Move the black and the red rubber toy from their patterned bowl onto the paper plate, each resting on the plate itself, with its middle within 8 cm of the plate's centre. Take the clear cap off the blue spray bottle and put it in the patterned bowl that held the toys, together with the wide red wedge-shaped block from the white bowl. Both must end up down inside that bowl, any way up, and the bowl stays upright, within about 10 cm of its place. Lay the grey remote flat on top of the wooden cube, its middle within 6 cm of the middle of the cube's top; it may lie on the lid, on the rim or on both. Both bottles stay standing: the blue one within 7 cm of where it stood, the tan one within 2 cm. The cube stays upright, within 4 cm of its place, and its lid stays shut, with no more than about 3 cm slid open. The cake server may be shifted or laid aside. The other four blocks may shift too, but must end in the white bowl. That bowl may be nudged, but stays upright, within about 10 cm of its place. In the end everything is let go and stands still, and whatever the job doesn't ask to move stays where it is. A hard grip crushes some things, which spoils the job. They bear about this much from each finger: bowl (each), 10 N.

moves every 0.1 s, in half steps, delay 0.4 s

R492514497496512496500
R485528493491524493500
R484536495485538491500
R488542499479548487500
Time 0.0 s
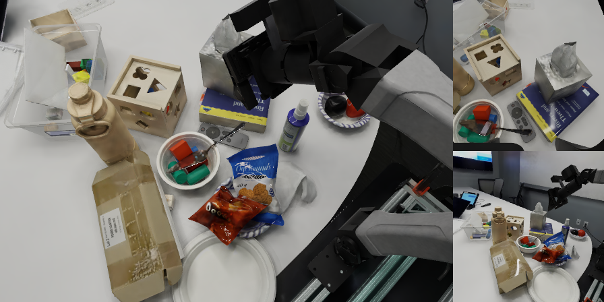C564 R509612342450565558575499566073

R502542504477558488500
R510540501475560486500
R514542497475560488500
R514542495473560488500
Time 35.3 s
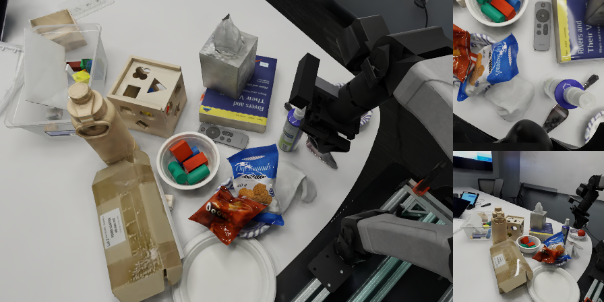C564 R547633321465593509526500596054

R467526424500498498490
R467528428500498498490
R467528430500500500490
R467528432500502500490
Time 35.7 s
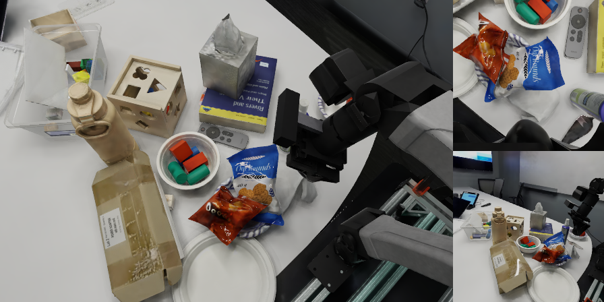C564 R540636307465594504515502599054

R465528432500502500490
R463528432502504500490
R459530435502504502490
R458532437502504502490
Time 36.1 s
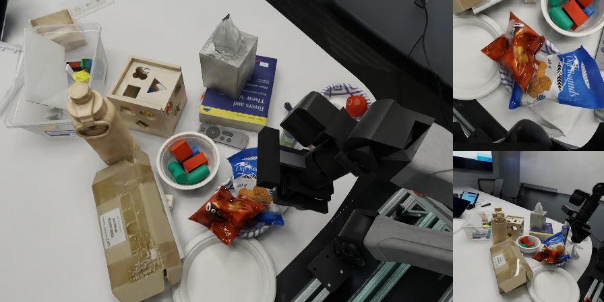C564 R534640294466594500505502600054

R454534441500504502490
R450536443500502502490
R446536444500502504490
R444536444500500504490
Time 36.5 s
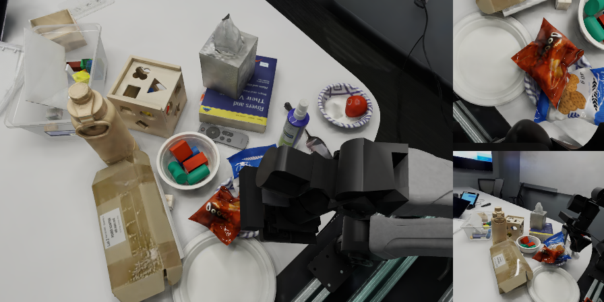C564 R527644281467594497497502600054

R442538444500498504490
R440538446500496504490
R436540446500494506490
R434538448499494508490
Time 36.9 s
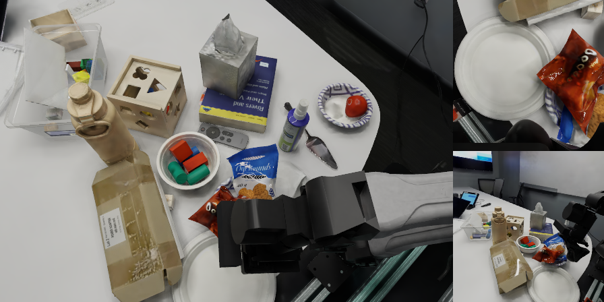C564 R520649271469595496491501600054

R445520464499496510490
R450520471497498512490
R458522477497498512490
R462530477499498508490
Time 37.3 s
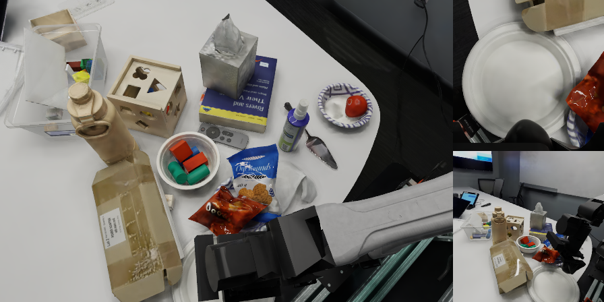C564 R513657262473596496486500599054

R475526482498498506490
R483524489
R490522495
R498526498
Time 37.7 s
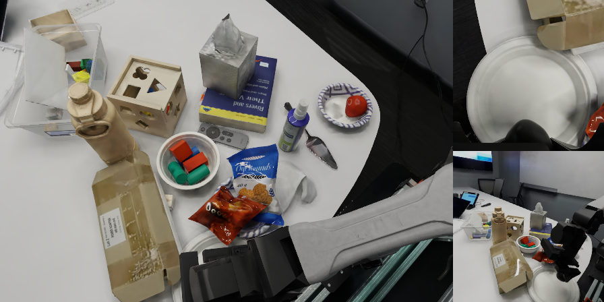C564 R507662257471596495483500599054

R504530502
R506528502
R504524502
R504524502
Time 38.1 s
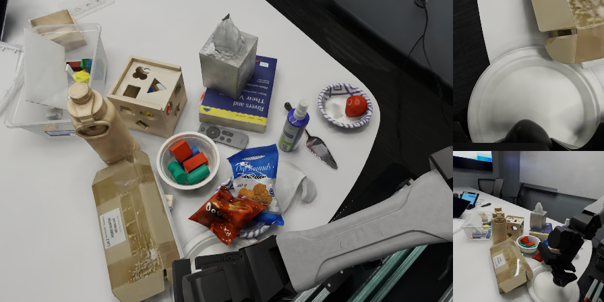C564 R503665255468595494483501598054

R504522502
R506516502
R506512502
R508508503
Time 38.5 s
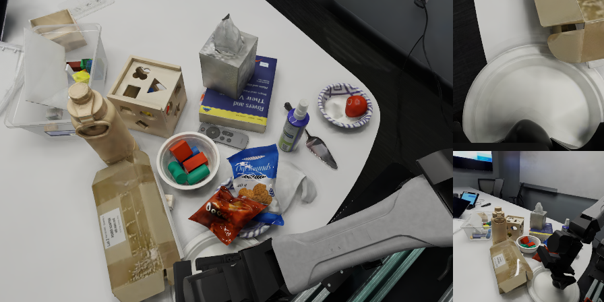C564 R503668255469595494483501599054

R508508503
R510508503
R510508505
R510506503
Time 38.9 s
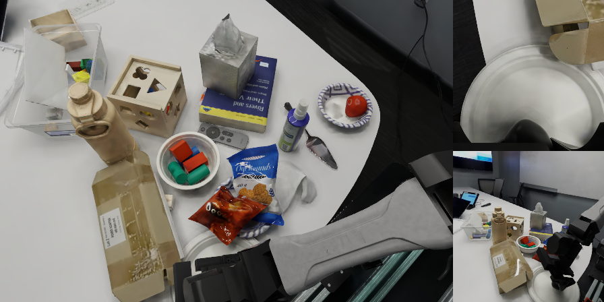C564 R503670254468595493483501599054

R506504502
hold
hold
hold
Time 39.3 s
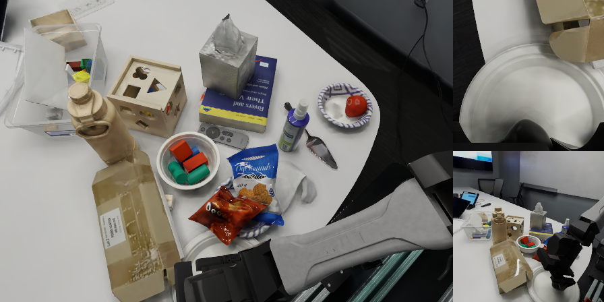C564 R504671255468595494483501599054

R500498500500498500515
R500498500500498500515
R500498500500498500512
hold
hold
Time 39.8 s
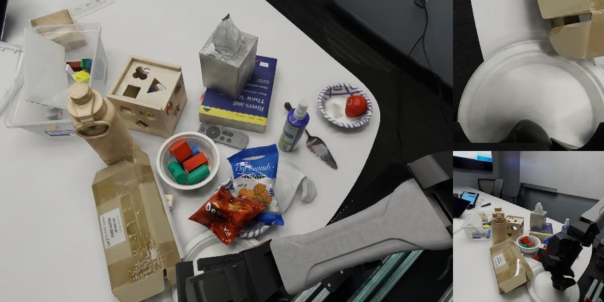C564 R504671255469595494483501599055

hold
hold
hold
R502470500
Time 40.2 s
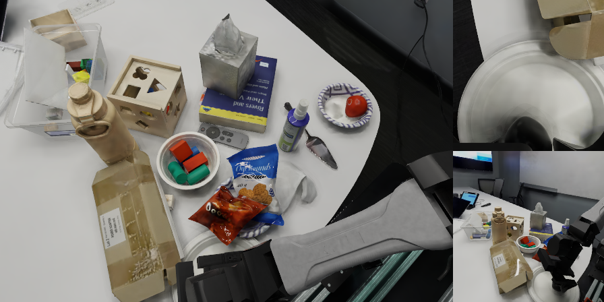C564 R504671255469595494483501599067

R502442500
R512416501
R516404503500500502500
R545414509500502498500
R567430515503504492500
R584444520503506488500
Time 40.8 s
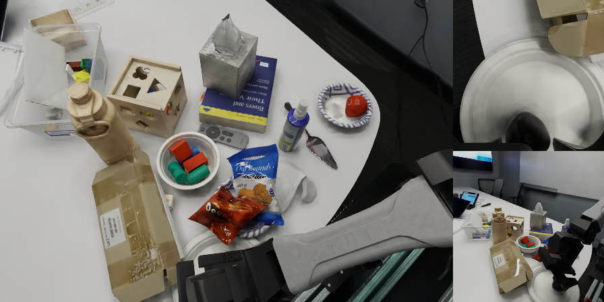C564 R505667255469595494483500599067

R588448522503506488500
R588450524503508490500
R588452526503508492500
R588458530503510492500
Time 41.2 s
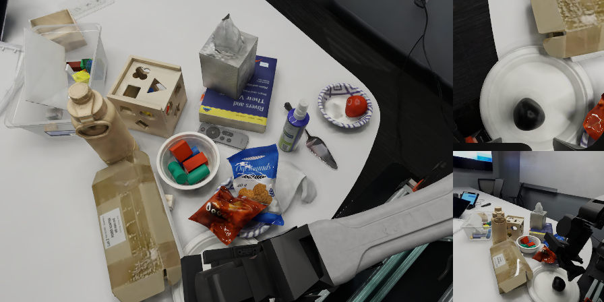C564 R509654255466594493482501598067

R589462536503510492500
R589468544503512490500
R588472552505512490500
R580482563505512488500
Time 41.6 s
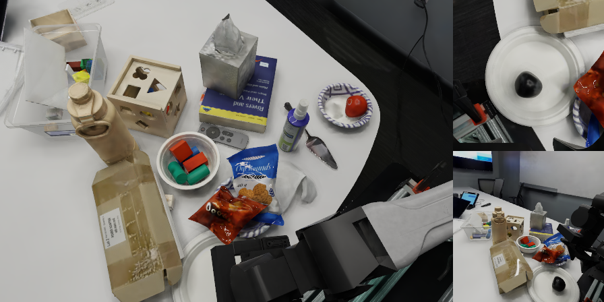C564 R521646258467594493483501598067

R573488573505510488500
R565494578503506488500
R561500578501500488500
R559504574501494490500
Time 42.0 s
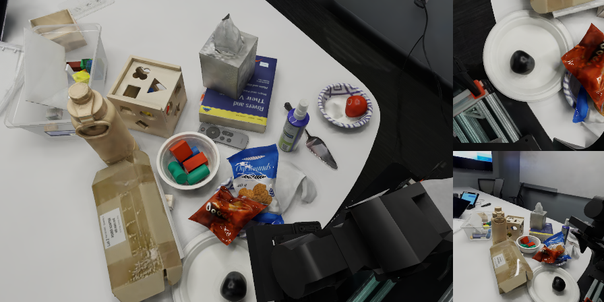C564 R532640264467594495487501599067

R555506570499488490500
R553508565497482492500
R548508563498478494500
R544506561496476496500
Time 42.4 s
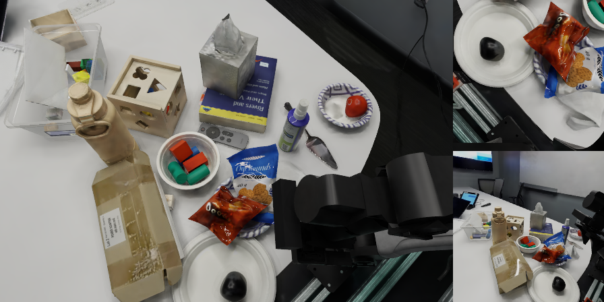C564 R541638278467594502501498600067

R538504562496474498500
R537500566498476500500
R533494572502478504500
R531492578506482506500
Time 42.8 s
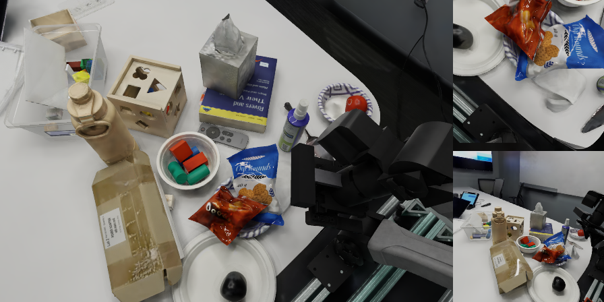C564 R550639291471596505509497600067

R534492580508486505500
R534494584510488505500
R536494590510492505500
R536494592512494505500
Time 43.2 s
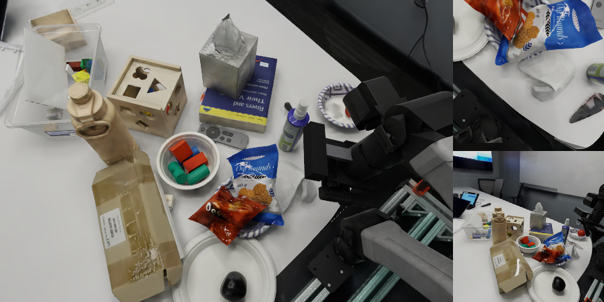C564 R557640301474597501507501600067

R537496594512494503500
R537496594510496503500
R539496596510496503500
R541496597508498505500
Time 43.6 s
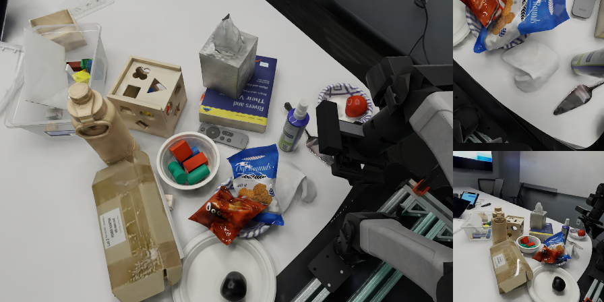C564 R564641312473596499507503600067

R541496595508498505500
R539498594506498506500
R538498592506498506500
R538498590504498506500
